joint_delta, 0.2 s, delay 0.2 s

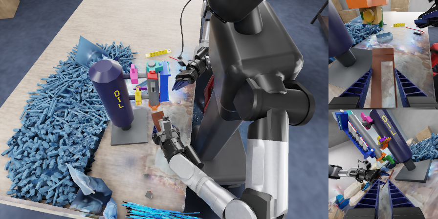R joints 1 -64 73 -106 -38 -60 -74, 196 -102 168, 67 73 16, 66 -48 -58, 21. L joints -16 65 -55 -110 -29 -18 30, 273 56 93, 27 -89 -37, -96 -28 -4, 59. Camera 278 469 887, -3 -53 -85, -100 5 0

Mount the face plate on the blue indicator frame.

R536551495507452503482501 L582432531455468535585460
